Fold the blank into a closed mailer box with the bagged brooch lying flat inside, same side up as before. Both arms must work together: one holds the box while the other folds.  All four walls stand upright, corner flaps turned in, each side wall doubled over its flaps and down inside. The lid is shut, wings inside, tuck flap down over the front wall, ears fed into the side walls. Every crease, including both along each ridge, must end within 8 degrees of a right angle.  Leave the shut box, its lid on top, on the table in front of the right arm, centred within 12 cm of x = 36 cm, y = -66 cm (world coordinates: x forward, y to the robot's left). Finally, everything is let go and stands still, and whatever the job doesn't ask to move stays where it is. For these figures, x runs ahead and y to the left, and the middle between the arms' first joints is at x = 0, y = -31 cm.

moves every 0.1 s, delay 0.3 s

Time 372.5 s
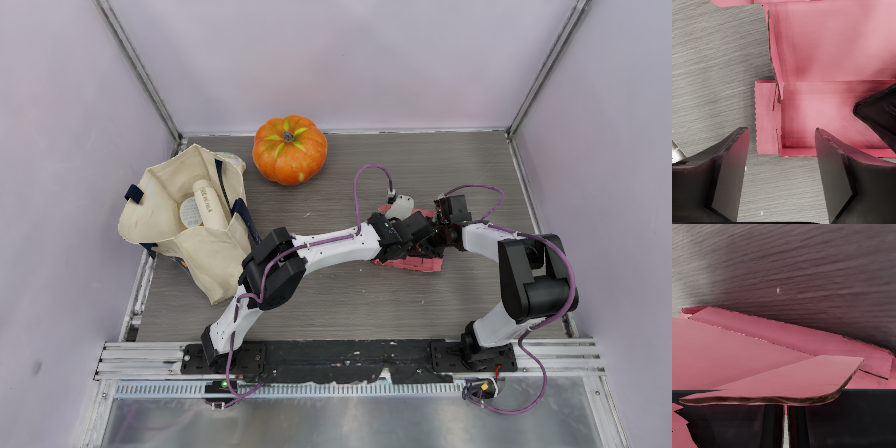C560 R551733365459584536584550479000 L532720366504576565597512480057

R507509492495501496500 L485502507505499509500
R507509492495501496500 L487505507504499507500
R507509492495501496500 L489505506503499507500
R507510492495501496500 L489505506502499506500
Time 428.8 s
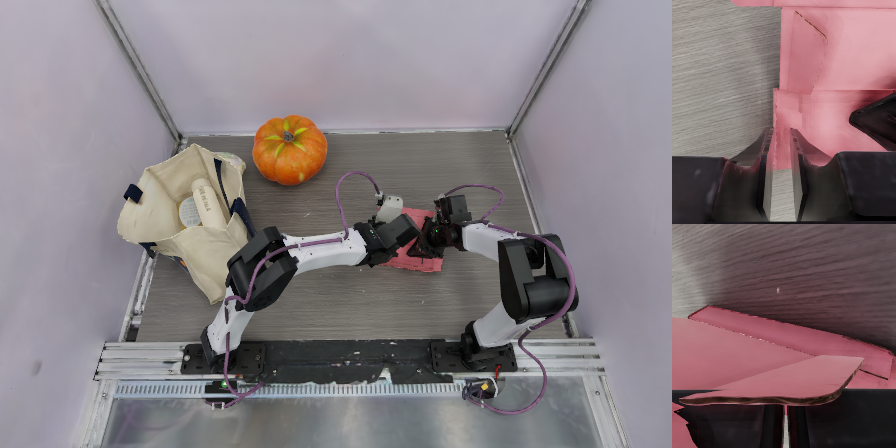C560 R551733365459584536584550479000 L532722368515572567598496482014

R507509492495501496500 L498507503
R507509492495501496500 L498506502
R507509492495501496500 L499507502
R507509492495501496500 L500506501
R507509492495501496500 L500504501
R507509492495501496500
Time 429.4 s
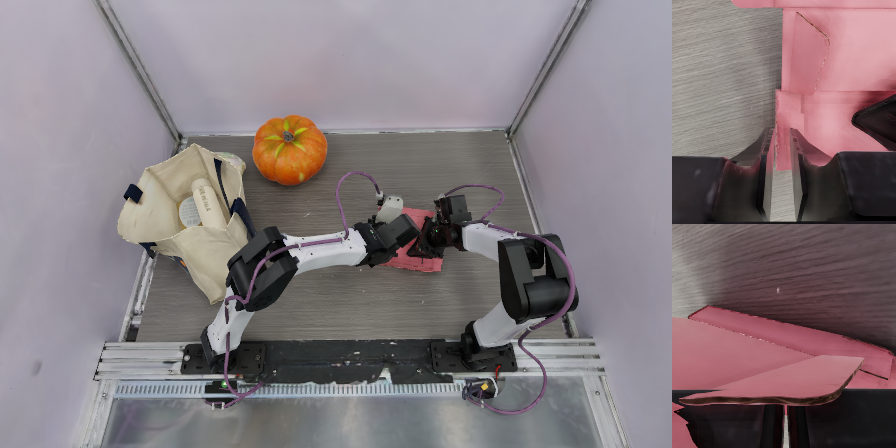C560 R551733365459584536584550479000 L531723368515572568598497482014

R507509492495501496500 L502498501
R507509492495501496500 L502497500
R507509492495501496500 L501498500
R507509492495501496500 L501498500
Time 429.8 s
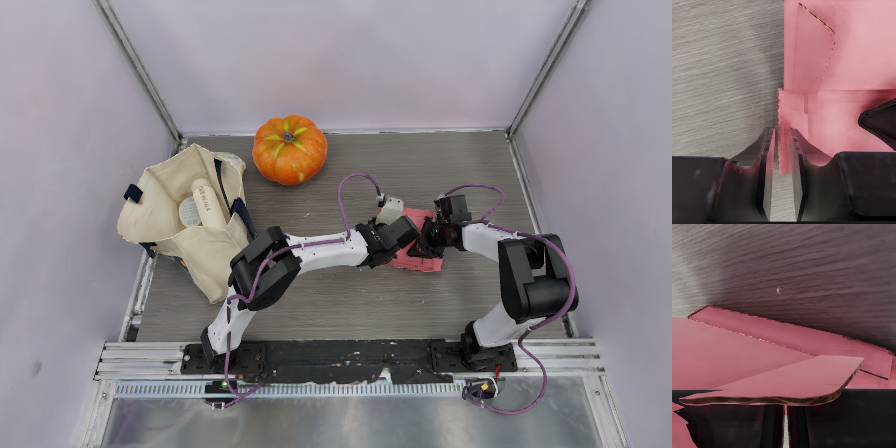C560 R551733365459584536584550479000 L531724368514573567598499481014

R507509492495501496500 L500498501
R507509492495501496500
R507509492495501496500
R507509492495501496500
R507509492495501496500
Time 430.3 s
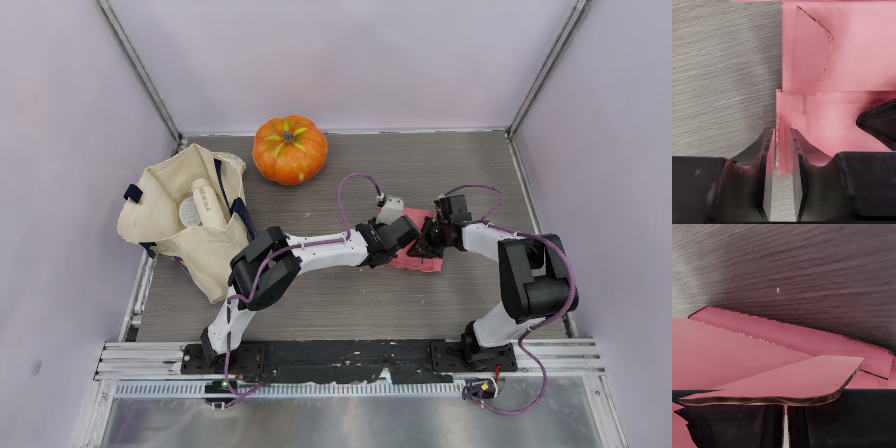C560 R551733365459584536584550479000 L531724368514572568598499481014

R507509492495501496500
R507509492495501496500
R507509492495501496500
R507509492495501496500 L500502499
R507509492495501496500 L500505499
R507509492495501496500 L500507499
R507509492495501496500 L498510499
R507509492495501496500 L497513499
R507509492495501496500 L496516498
R507509492495501496500 L495519497
R507509492495501496500 L494521497
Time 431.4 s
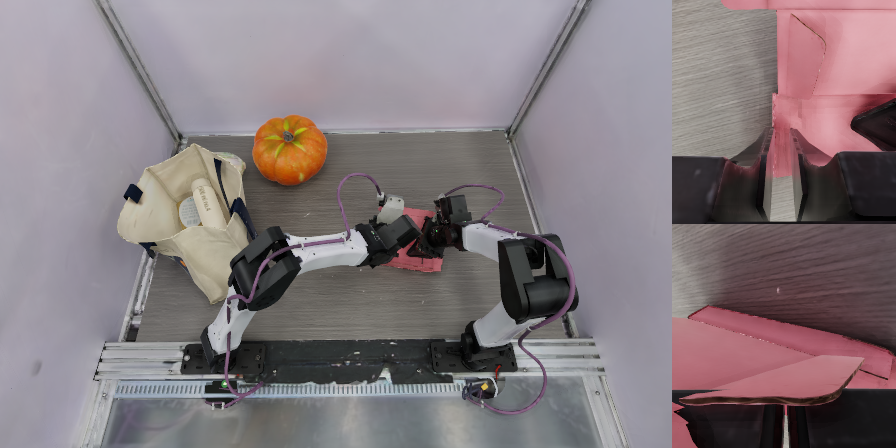C560 R551733365459584536584550479000 L532724369515571568598497481014

R507509492495501496500 L494523496499500503500
R507509492495501496500 L494525496498500503500
R507510492495501496500 L494525496498500503500
R507509492495501496500 L494524497498500504500
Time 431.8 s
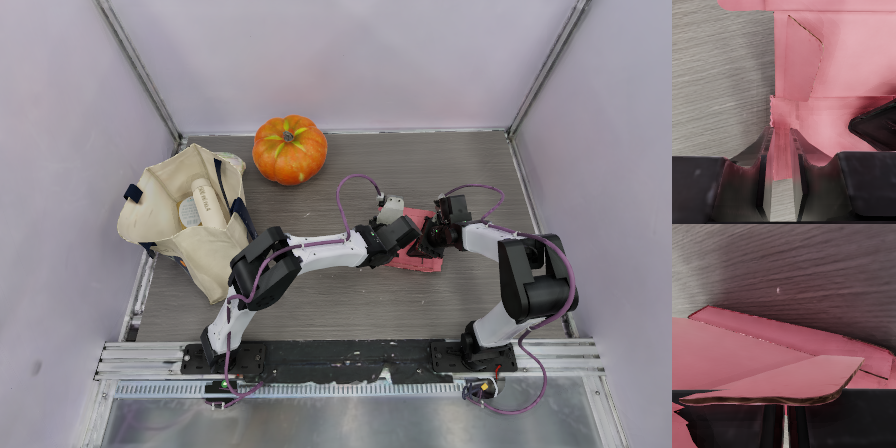C560 R551733365459584536584550479000 L533724369517571569598495481014

R507509492495501496500 L494522497498500504500
R507509492495501496500 L494522496498500504500
R507510492495501496500 L493522495497501504500
R507509492495501496500 L493522495497501504500
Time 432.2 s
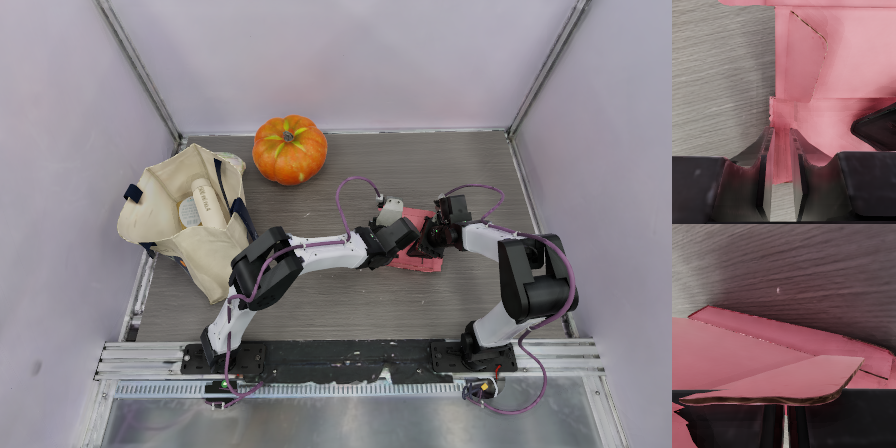C560 R551733365459584536584550479000 L533726369517570570598495482014

R507509492495501496500 L492522495497501504500
R507509492495501496500 L492522494497501504500
R507509492495501496500 L500500500500500500500
R507509492495501496500 L500500500500500500500
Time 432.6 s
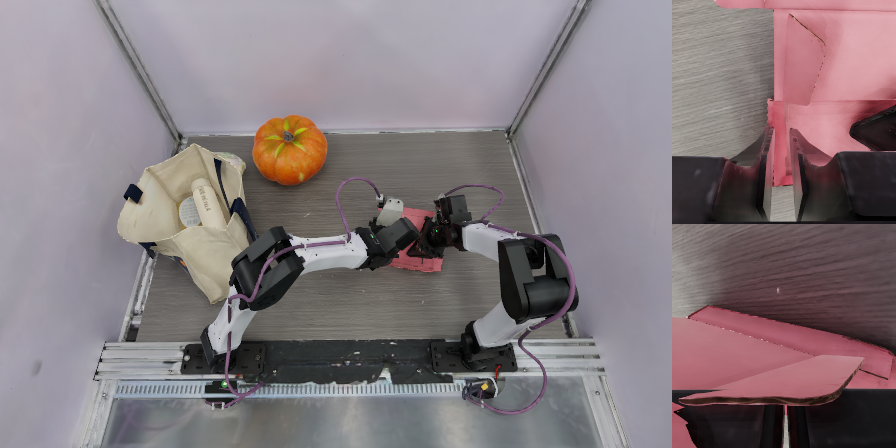C560 R551733365459584536584550479000 L533726370517569570598495482014

R507509492495501496500
R507509492495501496500
R507509492495501496500 L500498499
R507510492495501496500 L500495499
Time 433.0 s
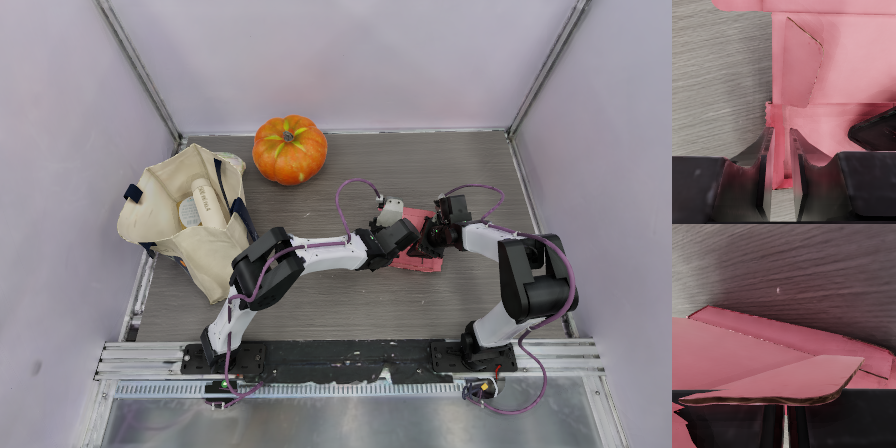C560 R551733365459584536584550479000 L534726370517568571598494482014

R507509492495501496500 L500491499
R507509492495501496500 L500486498
R507509492495501496500 L500487498
R507509492495501496500 L500487498
R507509492495501496500 L501487499
R507509492495501496500 L501487500
R507509492495501496500 L501487500
R507509492495501496500 L502488500
R507509492495501496500 L503488501
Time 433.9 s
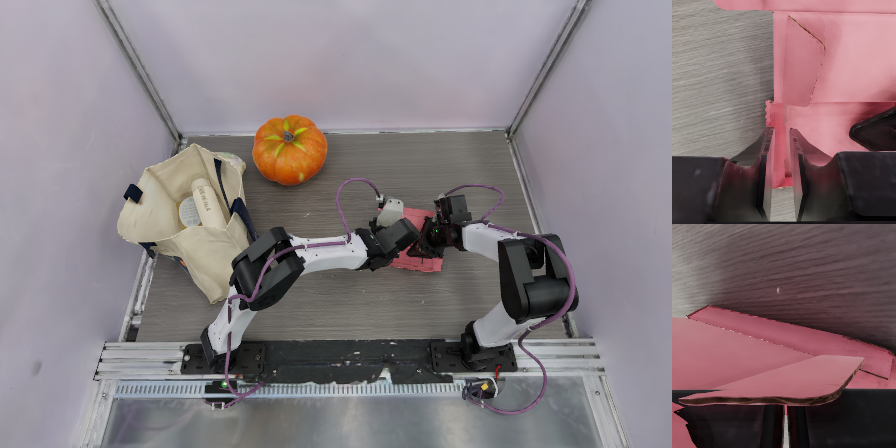C560 R551733365459584536584550479000 L533726370517569571598495482014

R507510492495501496500 L504489501
R507509492495501496500 L504490501501500497500
R507510491495501496500 L504491501501500497500
R507509492495501496500 L503492501
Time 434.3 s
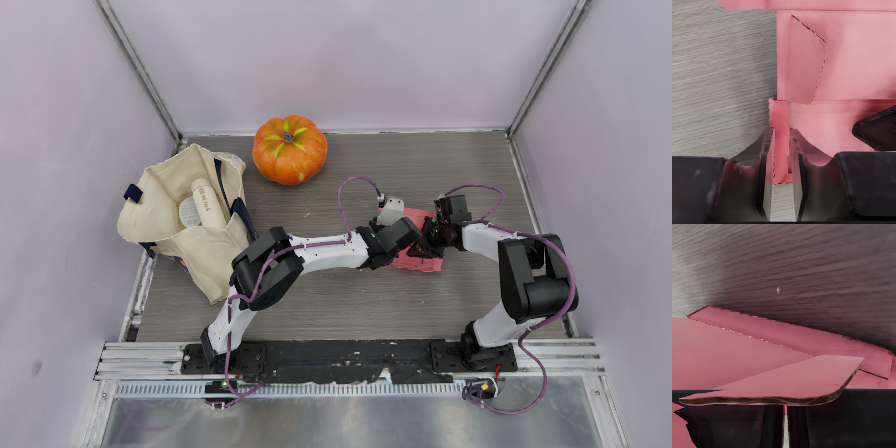C560 R551733365459584536584550479000 L533725370515570570598497482014

R507509492495501496500 L502494501
R507509492495501496500 L502497500
R507509492495501496500 L502499500
R507509492495501496500
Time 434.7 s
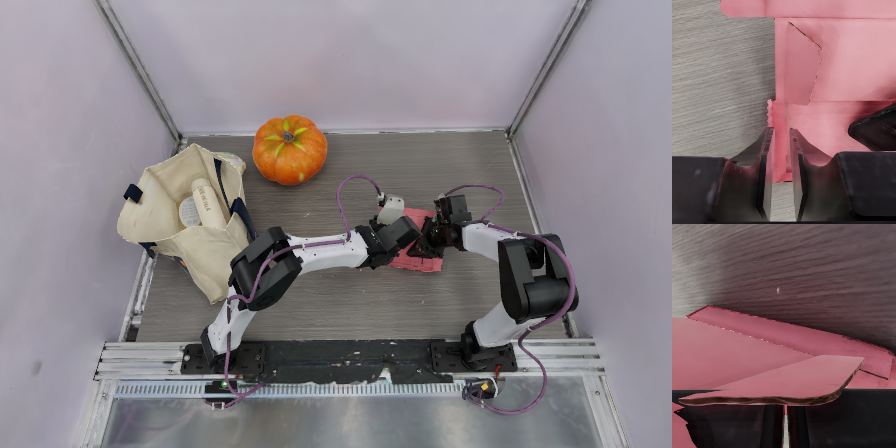C560 R551733365459584536584550479000 L533723370516569571598496482014

R507509492495501496500
R507509492495501496500 L499500498498500504526
R507510492495501496500 L497498496495500509526
R507509492495501496500 L494499495495500509520
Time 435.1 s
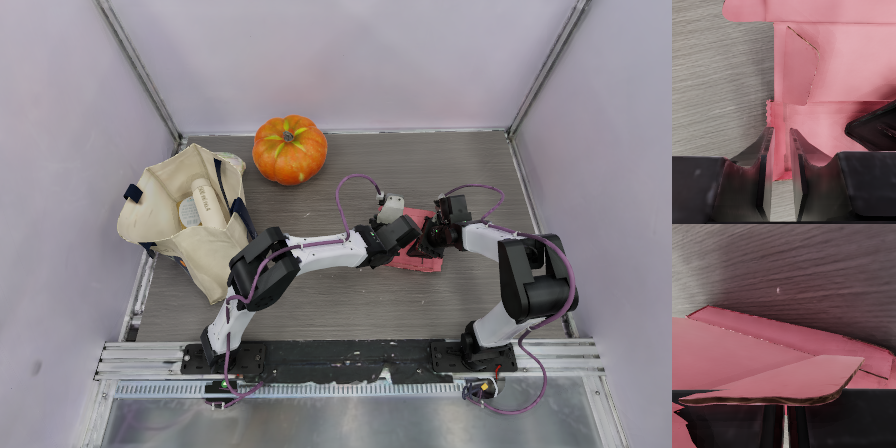C560 R551733365459584536584550479000 L533723370517569571598495482014

R507509492495501496500 L489508494496500509500
R507509492495501496500 L483525491495500510500
R507509492495501496500 L482530491495500510500
R507509492495501496500 L484535492496500509500
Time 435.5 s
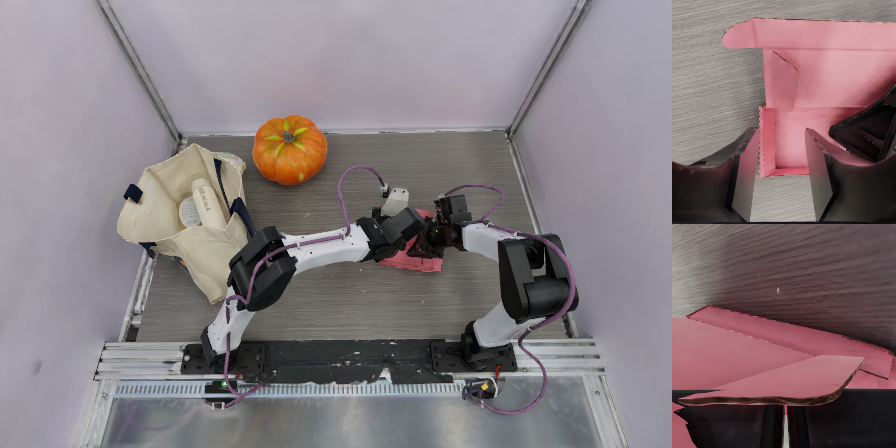C560 R551733365459584536584550479000 L535716371517568571598494482040

R507509492495501496500 L485540492496500508500
R507509492495501496500 L487537493497500507500
R507509492495501496500 L490536495497500506500
R507509492495501496500 L493534497498500505500
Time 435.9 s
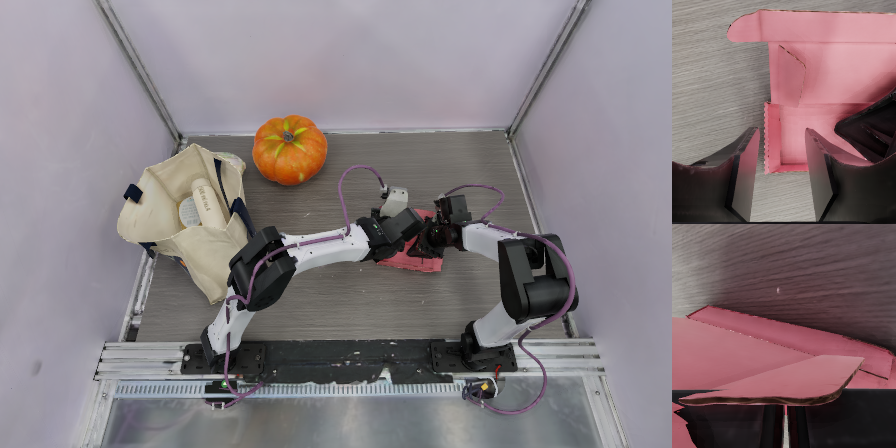C560 R551733365459584536584550479000 L534717370515570570598496482040

R507509492495501496500 L493535497498500505500
R507509492495501496500 L492536496498500506500
R507509492495501496500 L491539496497500506500
R507509492495501496500 L491540496497500506500
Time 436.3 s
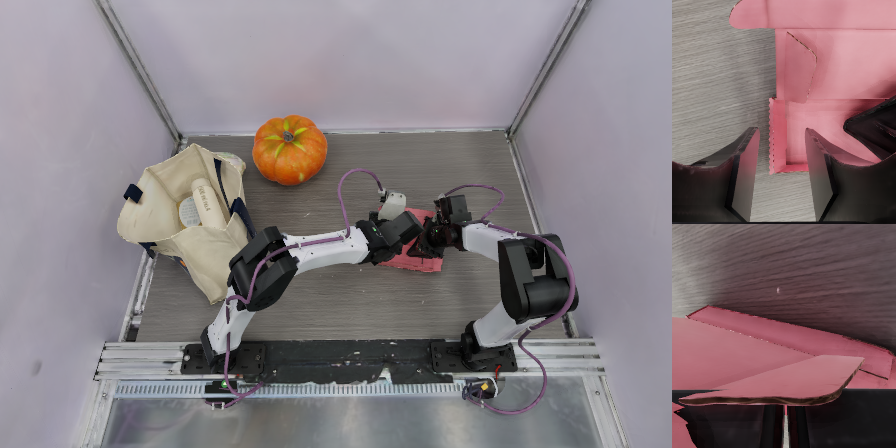C560 R551733365459584536584550479000 L533720370515570570598497482040

R507510492495501496500 L491541496497500507500
R507510492495501496500 L491541495497500507500
R507509492495501496500 L491540495497500507500
R507509492495501496500 L490537495497500507500
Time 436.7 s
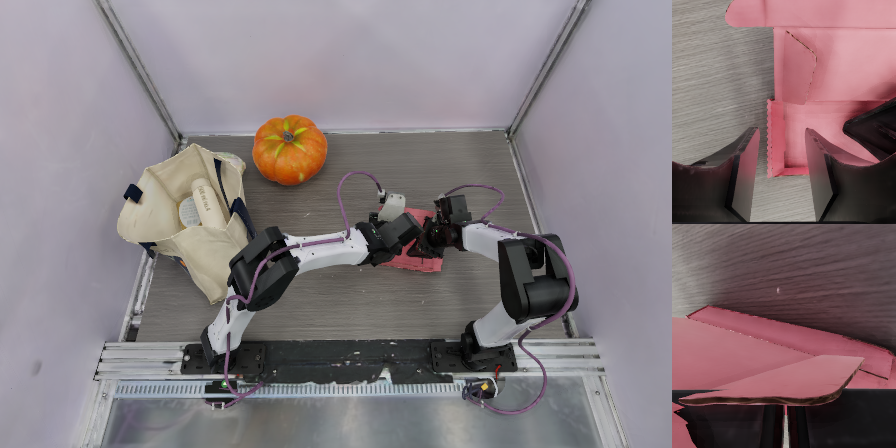C560 R551733365459584536584550479000 L533721370515570570598496482040

R507509492495501496500 L490534495497500507500
R507509492495501496500 L490533495497500507500
R507509492495501496500 L490533495497500507500
R507509492495501496500 L490533495497500507500
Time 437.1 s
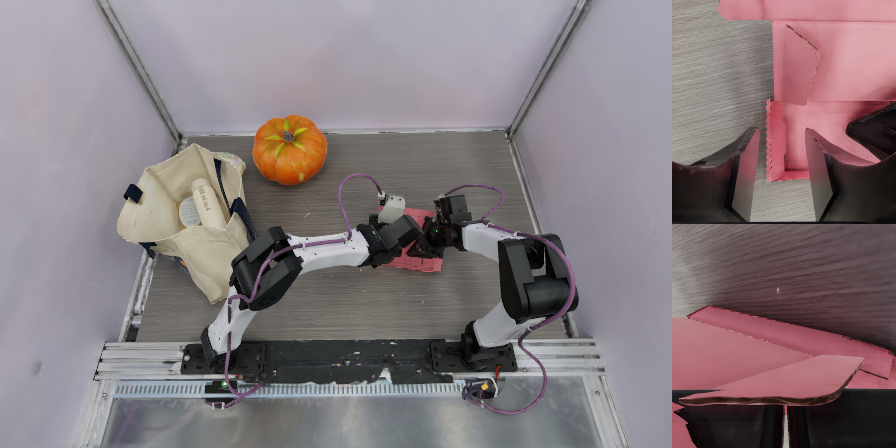C560 R551733365459584536584550479000 L533723370515570570598496482040

R507509492495501496500 L490530495497500507500
R507509492495501496500 L492520497498500505500
R507509492495501496500 L497505499
R507509492495501496500 L500497501
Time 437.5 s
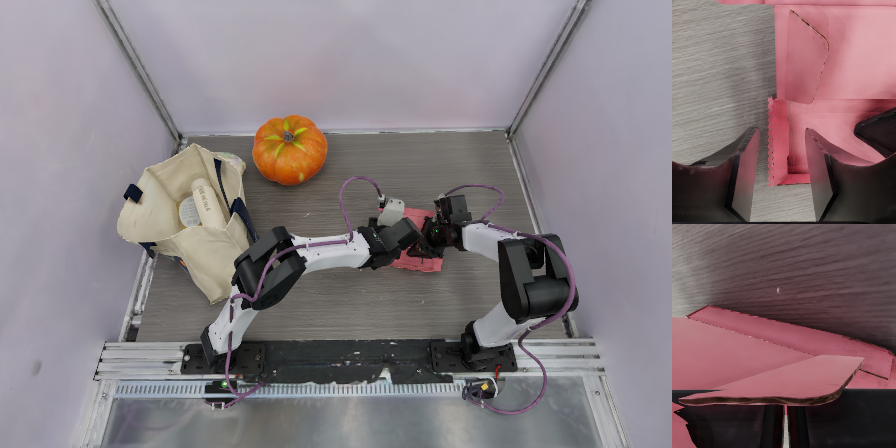C560 R551733365459584536584550479000 L532728369513571569598499482040

R507509492495501496500 L500497501
R507509492495501496500 L500497501501500500469
R507509492495501496500 L500497501501500500469
R507509492495501496500 L500497501500500500477
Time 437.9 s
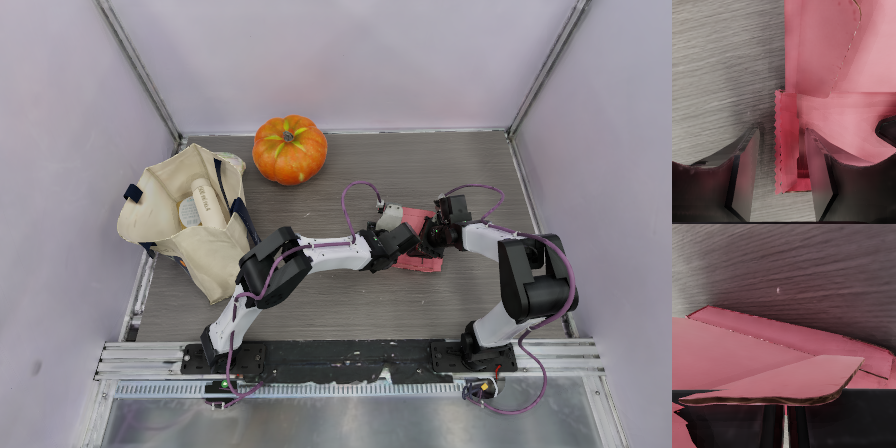C560 R551733365459584536584550479000 L531732368511573568598502482040

R507509492495501496500 L500497500
R507509492495501496500 L501497500
R507509492495501496500 L501497500
R507509492495501496500 L501497500
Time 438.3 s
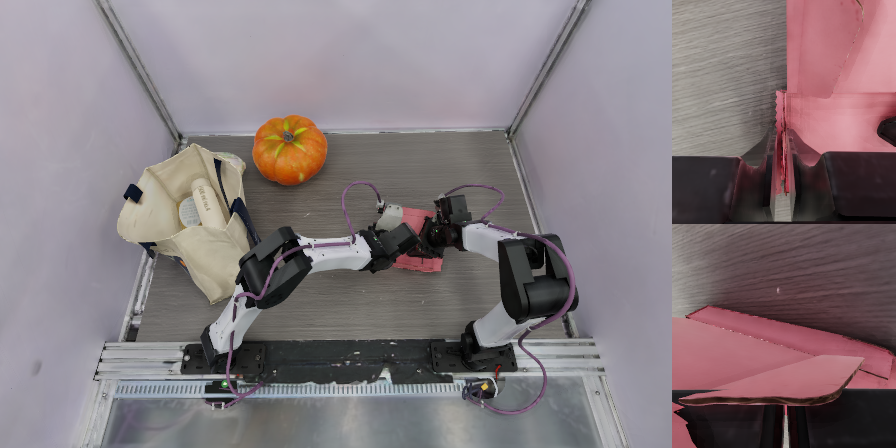C560 R551733365459584536584550479000 L530732368511573568598502482009

R507509492495501496500 L501497500
R507509492495501496500 L501497500
R507509492495501496500 L501497500
R507509492495501496500 L501497500
R507509492495501496500 L501497500
R507509492495501496500 L501498500
R507509492495501496500 L501497500
R507510492495501496500 L501497500
R507509492495501496500 L501498500
R507509492495501496500 L501498500
R507509492495501496500 L501498499
R507509492495501496500 L501498499
R507509492495501496500 L501498499
R507509492495501496500 L501498500
R507509492495501496500 L501498500
R507509492495501496500 L501498500
R507509492495501496500 L501498501
R507509492495501496500 L501498501
R507509492495501496500 L501498501
R507509492495501496500 L501498501
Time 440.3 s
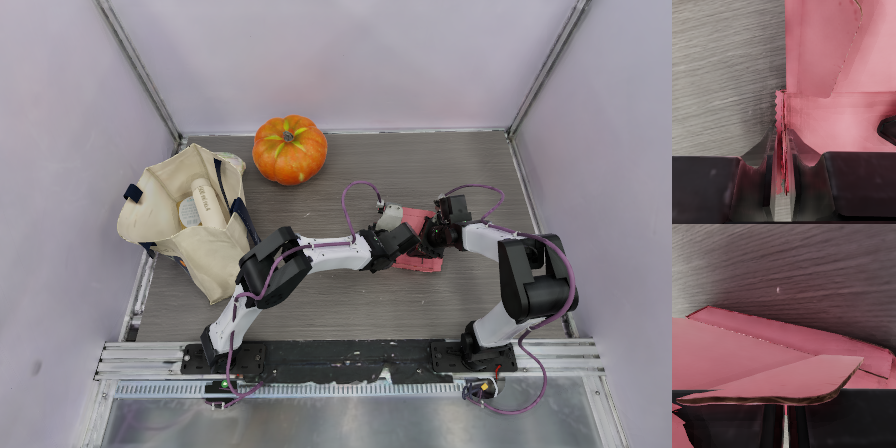C560 R551733365459584536584550479000 L530732368510573567598502482009

R507509492495501496500 L501498501
R507509492495501496500 L501498501
R507509492495501496500 L501498500
R507509492495501496500 L501498500
R507509492495501496500
R507509492495501496500
R507509492495501496500 L501498501
R507509492495501496500 L501498501501500499522
R507509492495501496500 L501498501501500499522
R507509492495501496500 L500499501501499499517
R507509492495501496500
R507509492495501496500
R507509492495501496500 L499502501
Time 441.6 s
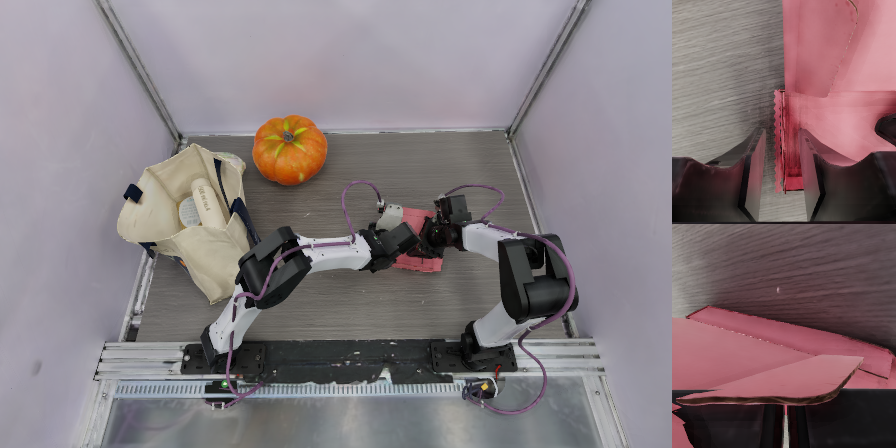C560 R551733365459584536584550479000 L531732368511573567598502482030

R507509492495501496500 L499502501
R507509492495501496500 L499502501
R507509492495501496500 L499502501
R507509492495501496500 L498502501
R507509492495501496500 L498503500
R507509492495501496500 L498503500
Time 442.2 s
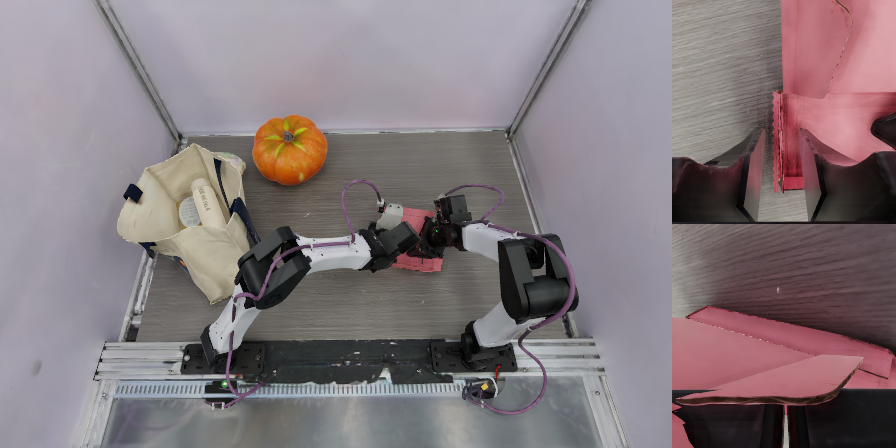C560 R551733365459584536584550479000 L531731368512573568598501482030

R507509492495501496500 L498503500
R507509492495501496500 L497503500
R507509492495501496500 L497503500
R507509492495501496500 L498503500
R507509492495501496500 L498503499
R507509492495501496500 L498503499
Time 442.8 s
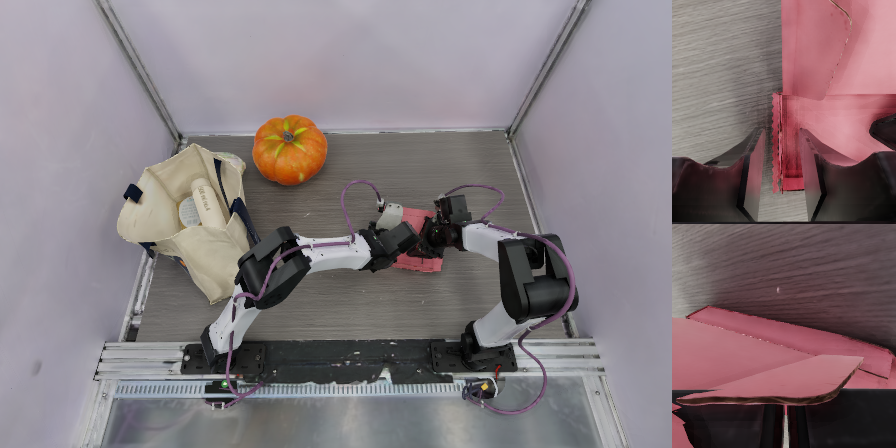C560 R551733365459584536584550479000 L531731368512572568598500483030

R507509492495501496500 L498503499
R508509492495501496500 L498503499
R507509492495501496500 L499503499
R507509492495501496500 L499503499
R507509492495501496500 L499502499
R507509492495501496500 L499502499
R507509492495501496500 L499502499
R507509492495501496500
R507509492495501496500
R507509492495501496500
R507509492495501496500 L500495499
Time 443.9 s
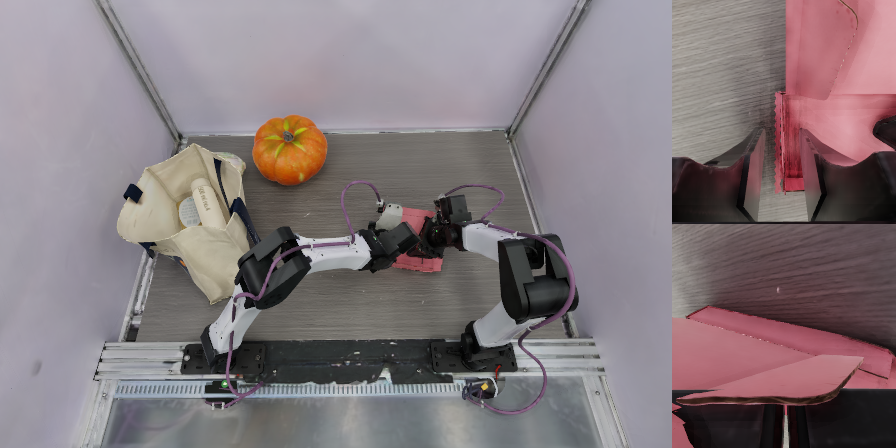C560 R551733365459584536584550479000 L531731368511572568599501483030

R507509492495501496500 L501490497
R507509492495501496500 L501483497
R507509492495501496500 L502476498
R507509492495501496500 L504470499
R507509492495501496500 L507463502
R508509492495501496500 L509463503502501497500
R507509492495501496500 L508466504502501497500
R507509492495501496500 L507471503502501498500
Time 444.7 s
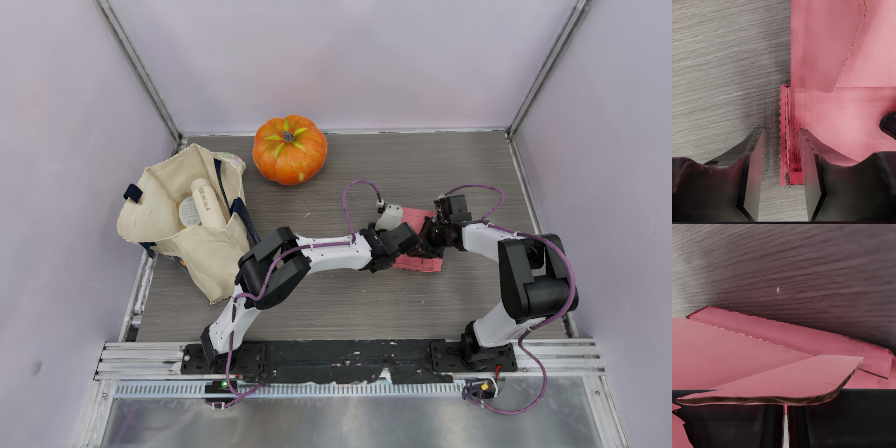C560 R551733365459584536584550479000 L530731367509574567598504483030

R507509492495501496500 L506476502
R508509492495501496500 L505478502
R507509492495501496500 L505480501
R507509492495501496500 L505481502
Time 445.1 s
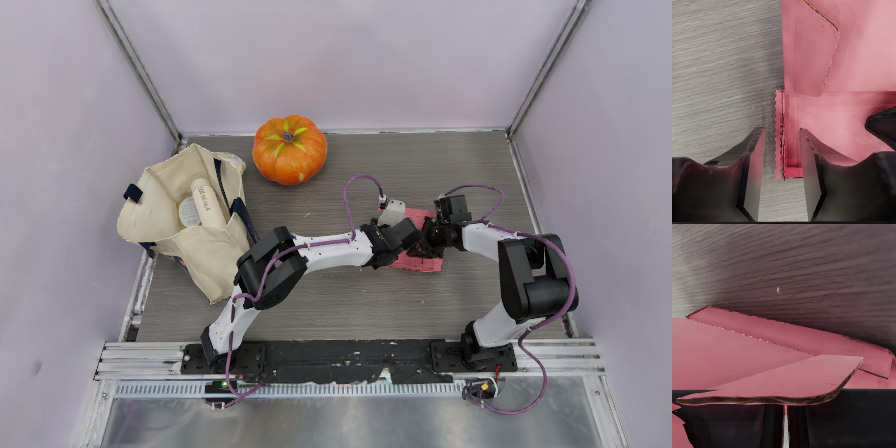C560 R551733365459584536584550479000 L531727368509574567598503483030

R507509492495501496500 L505482502502501497500
R507509492495501496500 L503486501
R507509492495501496500 L501491501
R507509492495501496500 L500497500
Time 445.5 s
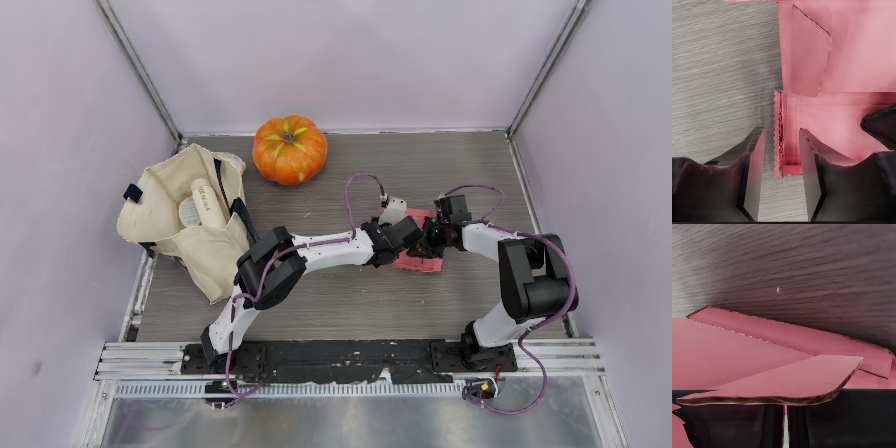C560 R551733365459584536584550479000 L531725368510573567598503483030

R507509492495501496500 L500503500
R507509492495501496500 L500505500
R507509492495501496500 L500504500
R507509492495501496500 L500504500
